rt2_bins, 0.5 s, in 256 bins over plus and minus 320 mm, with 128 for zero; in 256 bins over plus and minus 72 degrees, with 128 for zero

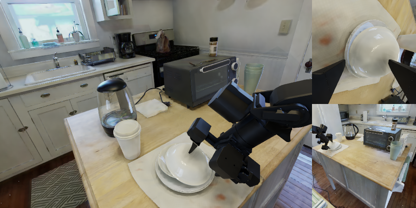R 475 188 64, 52 21 -83, 77 30 56, 86. Camera 297 462 409, 72 -52 -46, -62 -78 -9

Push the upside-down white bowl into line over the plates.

0 128 128 127 128 128 128 0
